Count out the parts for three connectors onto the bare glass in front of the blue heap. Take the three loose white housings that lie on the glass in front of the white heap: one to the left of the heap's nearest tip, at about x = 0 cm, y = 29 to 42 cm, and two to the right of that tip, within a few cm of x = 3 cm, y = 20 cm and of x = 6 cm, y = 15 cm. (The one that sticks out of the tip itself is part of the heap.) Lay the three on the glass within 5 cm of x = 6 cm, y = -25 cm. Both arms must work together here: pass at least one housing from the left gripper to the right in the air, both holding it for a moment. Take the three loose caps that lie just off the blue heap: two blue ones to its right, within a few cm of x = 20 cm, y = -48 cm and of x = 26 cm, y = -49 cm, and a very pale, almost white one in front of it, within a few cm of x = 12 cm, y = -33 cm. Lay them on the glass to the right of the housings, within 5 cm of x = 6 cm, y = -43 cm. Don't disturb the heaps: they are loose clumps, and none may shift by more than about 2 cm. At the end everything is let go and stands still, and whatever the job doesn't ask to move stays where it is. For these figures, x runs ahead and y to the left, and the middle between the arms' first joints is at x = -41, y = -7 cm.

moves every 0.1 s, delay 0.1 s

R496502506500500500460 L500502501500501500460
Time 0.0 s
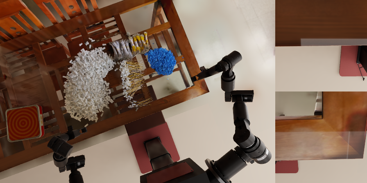C584 R602812307500600501594500533087e641780272 L399811217503600503594496535088e385784170

R492504512500500500460 L501505504500502500460
R486507521500496500460 L501508505500509500460e483491488
R481509529500493501471e501484512 L501510506500515500476e478488485
R476512536500491500490e498479516 L499513505500522501495
R475514541500488500500 L500515507500528501500
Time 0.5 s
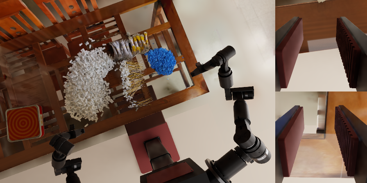C584 R596816316500600501592500540028e640776275 L399815219503600503599497516031e380782166

R473514543500487500500 L500518509500529501500
R472514542499488500500 L500521510500529501500
R472515541499488500500 L500523509499529501500
R472516541500487500500 L501523509499529501500
R479518531500488500500 L500521506500528501500
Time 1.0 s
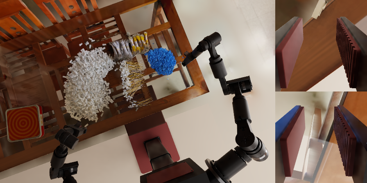C584 R583825339500600500578500563027e631765282 L400825223502600500591498459031e376779162

R485519520499489500500 L500519504500528501500
R492517510499491500500 L499516502500522501500
R497514503500493500500 L499513501500516501500
R499511501500496500500 L500509501500508500500
R498507501 L500507501
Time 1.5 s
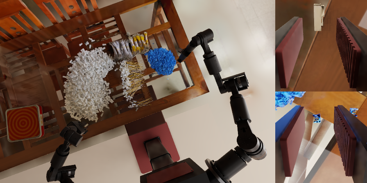C584 R578833346500600500565500576027e624760284 L400833224500600500567500426031e373777159

R499505501 L500505502
R499503501 L500504502
L500502502
L500501502
hold
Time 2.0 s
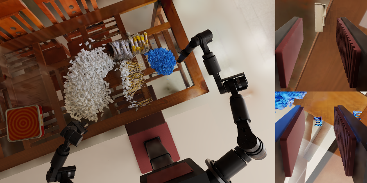C584 R577835346500600500565500576027e624761283 L400835224500600500567500425031e373777158

hold
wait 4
R503504497500501500494
R505509493500502500494
R505511494 L499506498500499500495
R503511496500501500500 L497511496500498500495
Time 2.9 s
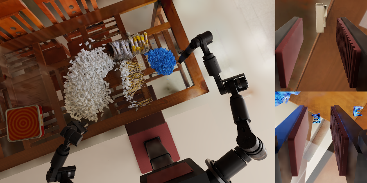C584 R579838345501600500566499575021e625762283 L399836225500600500567500426031e373777157

R501508498 L497510496
R501505499 L499508498
R500504500 L500506499
R500504500 L500504499
R500502500500500500489 L500503500500499500485
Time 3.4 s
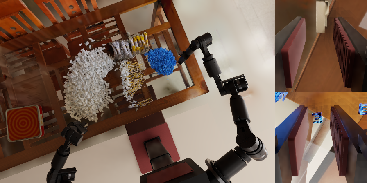C584 R579841344501600500567499574020e626765282 L399840224500600500568500427026e373778155

R500502500500500500489 L500502500500499500485
R500501500500500500484 L500502500500500500480
R500500500500500500492 L500501500500500500492
R500498500500500500493 L500497499500500500495
R501494500500500500494 L500494499500500500495
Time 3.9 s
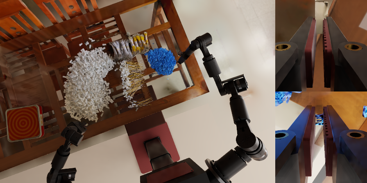C584 R579841344500600500567500574007e626765282 L398840224500600500568500427006e373778154

R500488500 L500488500500500500495
R500484500 L500484501
R500484501 L500484501
R499485501 L500486501
R499492500 L500492501
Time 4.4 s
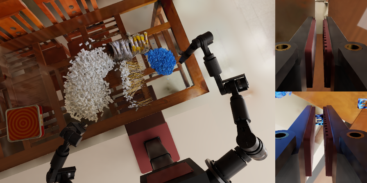C584 R580836343501600499567500574007e626763282 L399835223500600499568499427006e373777156

R500497500 L500497501
hold
hold
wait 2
R502499489 L506495502
R504498478500501500494 L512491505
